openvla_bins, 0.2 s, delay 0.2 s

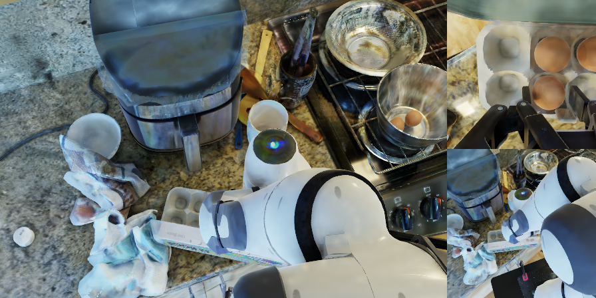R 79 142 1063, 0 43 91, -98 -16 7, 46. Camera 1070, 0 -42 -91

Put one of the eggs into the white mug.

128 128 128 128 128 128 135
